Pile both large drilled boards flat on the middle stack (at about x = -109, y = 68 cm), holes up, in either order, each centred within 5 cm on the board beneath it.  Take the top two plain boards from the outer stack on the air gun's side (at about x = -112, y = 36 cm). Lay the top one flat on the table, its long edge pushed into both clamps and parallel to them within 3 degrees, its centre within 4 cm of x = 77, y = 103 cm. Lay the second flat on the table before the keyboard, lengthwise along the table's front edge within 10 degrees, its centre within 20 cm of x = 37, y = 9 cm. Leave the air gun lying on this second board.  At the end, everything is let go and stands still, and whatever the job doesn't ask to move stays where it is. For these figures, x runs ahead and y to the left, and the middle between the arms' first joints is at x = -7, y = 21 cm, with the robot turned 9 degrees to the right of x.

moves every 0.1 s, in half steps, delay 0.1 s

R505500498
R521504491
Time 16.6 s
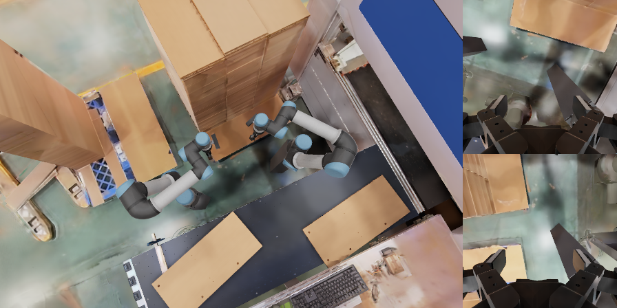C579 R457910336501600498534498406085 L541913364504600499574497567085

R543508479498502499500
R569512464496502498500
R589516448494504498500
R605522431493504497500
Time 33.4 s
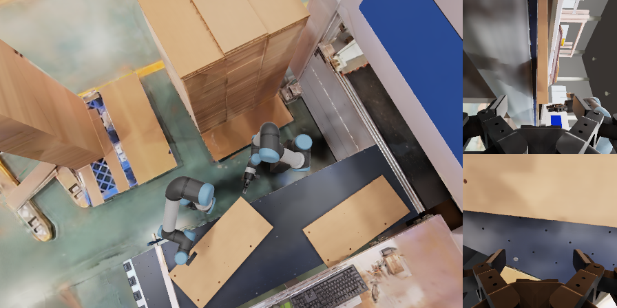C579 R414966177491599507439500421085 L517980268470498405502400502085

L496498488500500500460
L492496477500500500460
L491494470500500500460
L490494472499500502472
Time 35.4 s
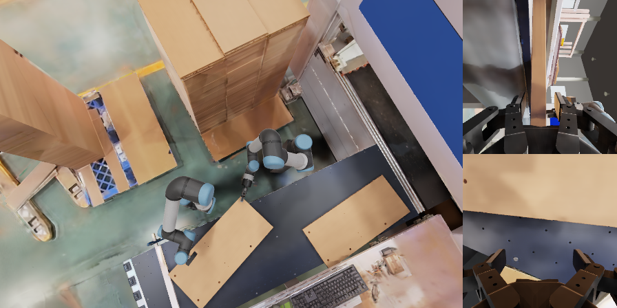C579 R414966177491599507439500421085 L513978255470497405502400502038

L498500495
L496500494
L498502495
L498502495
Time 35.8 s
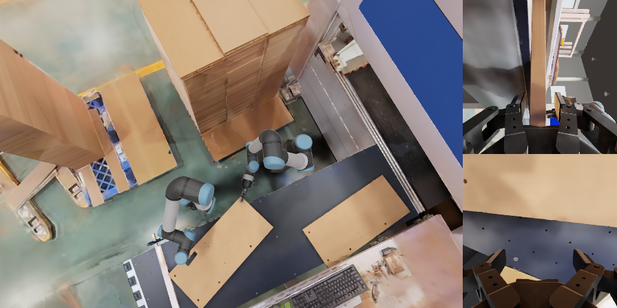C579 R414966177491599507439500421085 L513978254470497405502400502038

L498502495
L497500492
L498500495
L498500495
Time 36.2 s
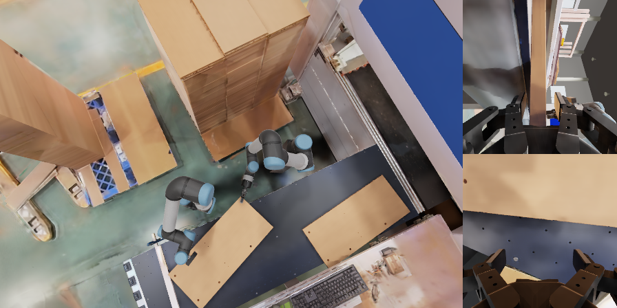C579 R414966177491599507439500421085 L513978253470497405502400502038

L497502497
L499502497500500500462
L501502498500500500462
L500500500500500500465
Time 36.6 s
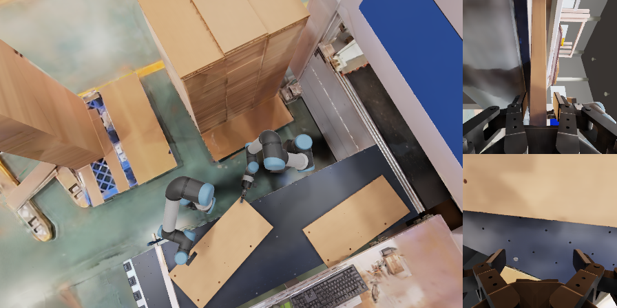C579 R414966177491599507439500421085 L512978252470497405502400502035

L498500499500500500481
L500500500500500500482
L500500500500500500482
L500500500500500500482
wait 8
R500512500
R501524498
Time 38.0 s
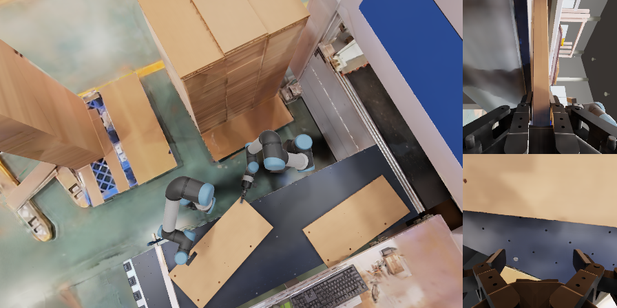C579 R414967177491599507439500421085 L512978252470497405502400502018

R501534498
R503534497
R503534499
R503532497
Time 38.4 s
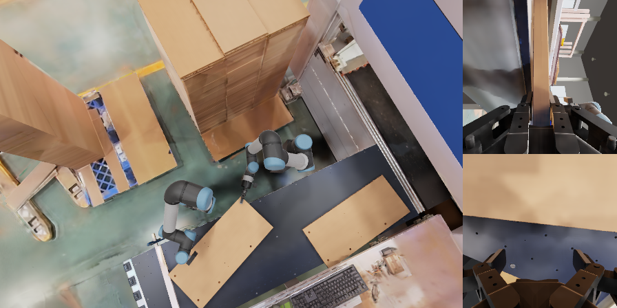C579 R415972176491599507439500421085 L512978252470497405502400502018

R501530498
R507528494
R509528493
R509522493
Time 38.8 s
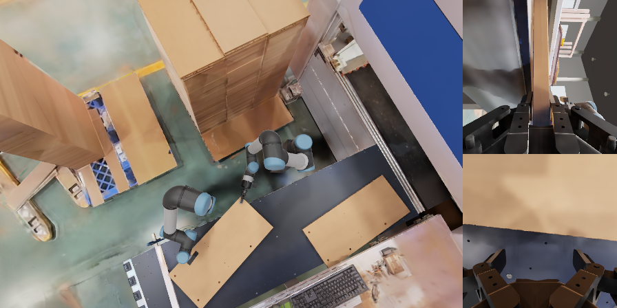C579 R415978176491599507439500421085 L512978252470497405502400502018

R510514491
R512506488
R514502486 L498498504503500497490
R511500489 L496498505504500495490
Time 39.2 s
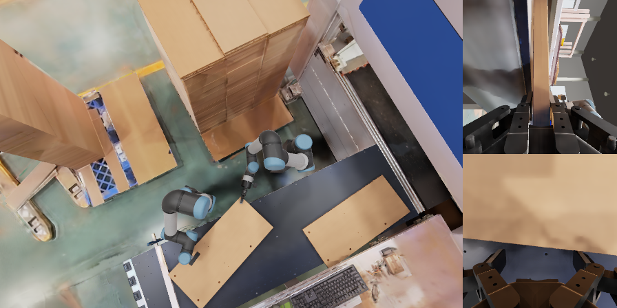C579 R418980174491599507439500421085 L512978252470497405502400502018

R507500494500498500500 L494496510
R506500496500496500500 L492498514
R507500494498494499500 L487498521502498501490
R509500493498492499500 L484498524
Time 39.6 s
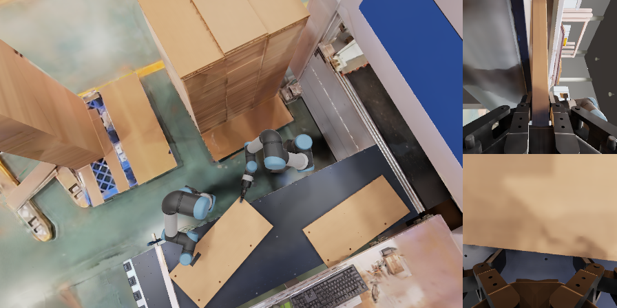C579 R419980173491599507440500420085 L512978253470500405500400500018

R509500493499490497500 L480498526
R500500500500500500500 L500500500
R500500500500500500500 L500500500500500500490
L511504483
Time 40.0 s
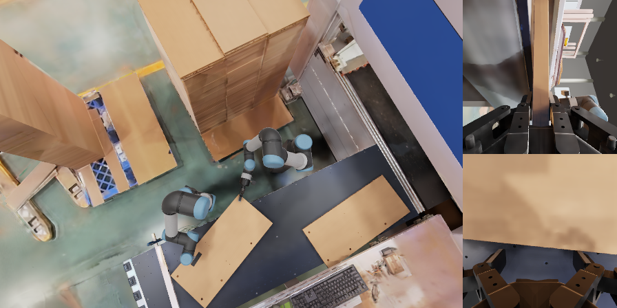C579 R420980173491599506442500418085 L511978255471500404500400500018

hold
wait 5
L498498506
R501498498 L494496508
R503498497500498500500 L490496513
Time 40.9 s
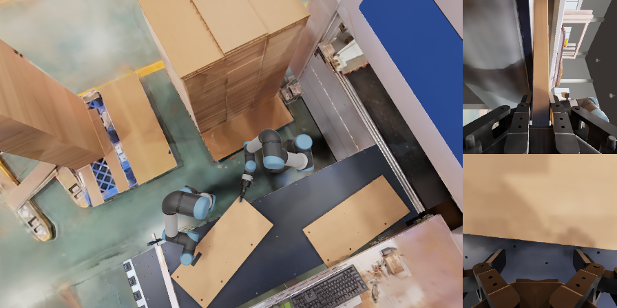C579 R420980173491599506443500418085 L511979254471500404499400500018

R503498497500496500500 L489494515
R506500496500494500500 L484494522
R506500496498494499500 L481492525499500502490
R506500496 L481492520
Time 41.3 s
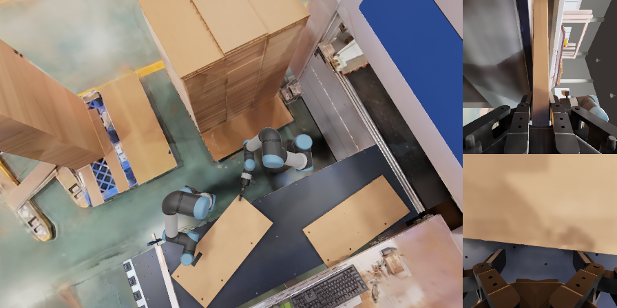C579 R421980172491599506445500417085 L510978257472500404499400500018

R508500497499494497500 L481494520499498502490
R512500496501492498500 L479496524
R517500496501488498500 L475496529500498500490
R518500494500488500500 L475498529500498500490
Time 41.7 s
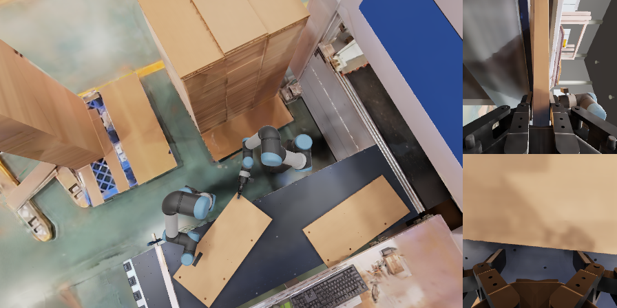C579 R422980171492600505448500414085 L507978261473500404500400500018

R518502494499488497500 L473498528
R518502494499490497500 L473500528501498503490
R514502497501492498500 L480500522
R516502498500492500500 L481500520500498500490
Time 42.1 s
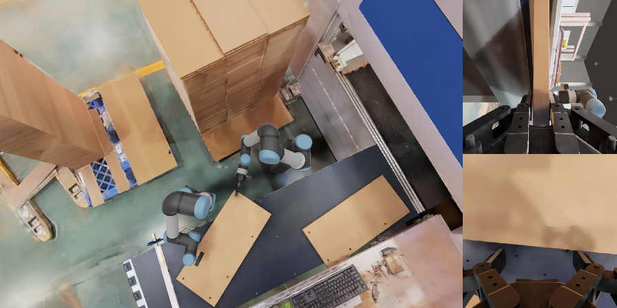C579 R425980170492600504454500411085 L503978265475500403500400500018

R517502496501490498500 L478500521
R521502496499488497500 L472500525500496500490
R521502496499488497500 L471500527
R520502498499488497500 L471500527
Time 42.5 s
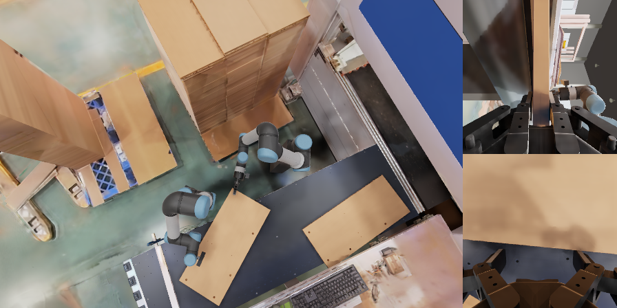C579 R427980169492600503459500409085 L500978268476500403499400500018

R520504498501488498500 L474500526500498500490
R516504498501490498500 L479500519
R520502498501490498500 L479500519
R521502496499490497500 L474500520500498500490
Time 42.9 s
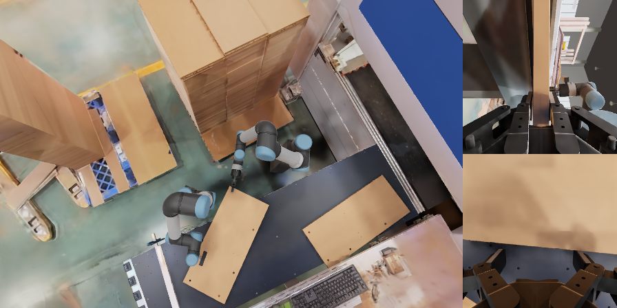C579 R430980169493600502465500406085 L496978273479500402500400500017

R528502496499486497500 L470500524
R526504496501486498500 L471500523500496500490
R527502498501486498500 L471500523
R525502497501488498500 L471502523500496500490
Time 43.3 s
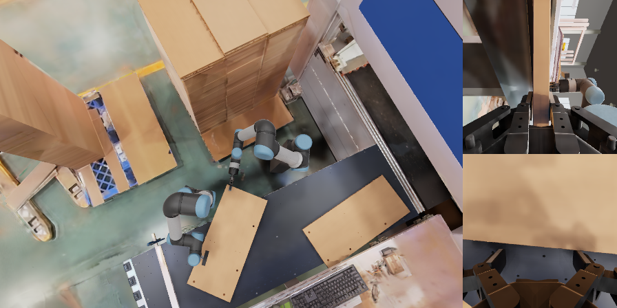C579 R434980168494600501472499404085 L492978276480500402500400500017

R520502500499490497500 L477500519
R522502499502490496500 L477500519
R527502498502488496500 L473500517500498500490
R534502497502486496500 L467500521
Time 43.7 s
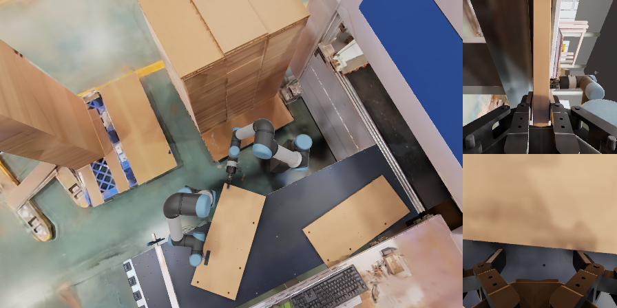C579 R438980167495600501479500402085 L488978279483500401500400500017

R533504499499486497500 L468500519500496500490
R531502498499486497500 L468500519
R529502499499486497500 L471500518500496500490
R531502498502486496500 L471500518
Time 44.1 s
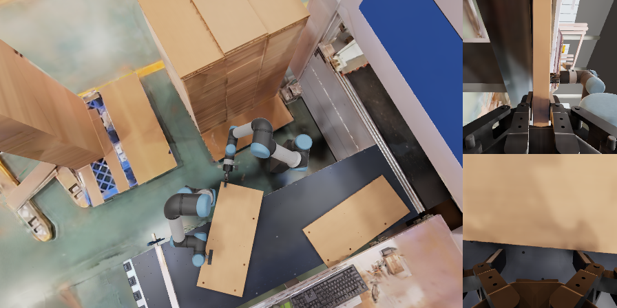C579 R443980166497600500488499401085 L483978282485500401500400500017

R535504499502486496500 L470500515500496500490
R538502498502486496500 L468500515
R537502500499484497500 L468500515500496500490
R535502499500484496500 L470500515
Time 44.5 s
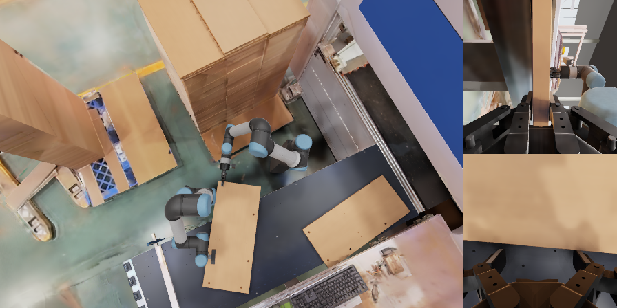C579 R448980166498600500495500400085 L478978284488500401500400500017

R530504500501486498500 L473500513500496500490
R530502502501488498500 L476500511
R532502502500488500500 L475500509500498500490
R536502502501486498500 L472500510500498500490
